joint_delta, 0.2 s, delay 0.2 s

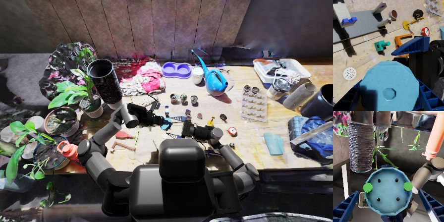R joints -18 -47 24 -101 -144 45 -18, 373 -14 195, 25 96 11, -95 27 -16, 94. L joints -55 52 -25 -115 87 74 43, 382 11 201, 20 -67 -72, -32 -74 60, 78. Camera -89 27 1154, 51 -2 -86, -3 -100 1

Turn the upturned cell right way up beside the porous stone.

R483515515500514482510499 L500500500500500500500459
